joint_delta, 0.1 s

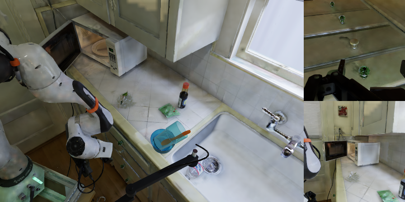R joints -29 12 -15 -157 103 153 -115, 276 -232 -86, 46 10 -88, 40 86 31, 88. Camera -113 -658 827, 64 27 -72, 40 -92 1

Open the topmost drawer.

R500504501505503498500496
